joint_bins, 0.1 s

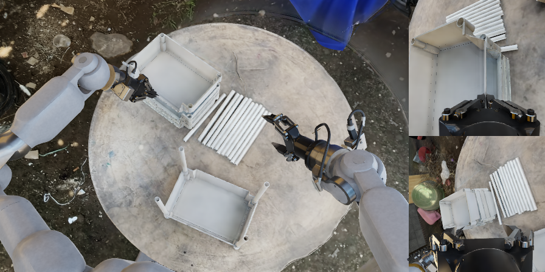R joints -91 -54 52 107 -152 -27 11, 517 -54 386, 34 65 -68, -36 -58 -74, 87. L joints 8 -26 25 -82 1 -9 61, 577 330 157, 37 -38 -85, -86 21 -47, 2. Camera 133 -47 1275, 32 14 -94, 42 -91 0

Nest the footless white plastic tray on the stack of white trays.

128 128 128 128 128 128 128 255 129 128 128 128 129 128 125 0
